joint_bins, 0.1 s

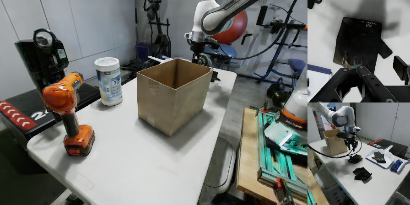R joints -6 -1 -6 -132 -1 132 -27, 500 -106 111, 0 -1 -100, -27 96 -1, 48. Camera 298 749 439, 39 -73 -56, -87 -49 3

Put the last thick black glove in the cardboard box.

127 131 128 128 128 131 129 137
